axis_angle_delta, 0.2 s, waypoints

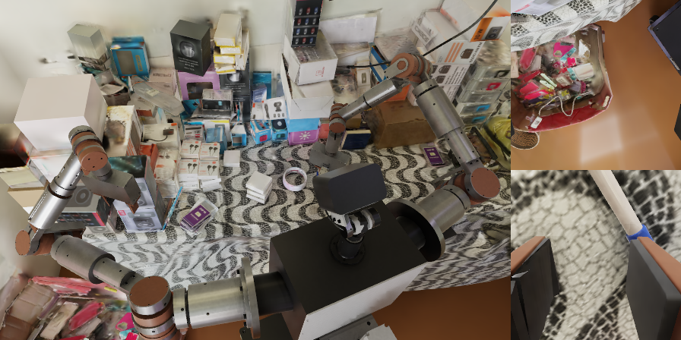R 425 -276 30, 0 0 -100, 81 59 0, 31. L 381 461 322, -1 -2 -100, -66 -75 2, 72. Camera -287 303 1210, 57 -22 -79, -37 -93 -1

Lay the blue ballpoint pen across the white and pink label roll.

right position: -0.1 0.2 -0.1; rotation: -0.01 0.00 1.00 2.0; gripper: 3.1
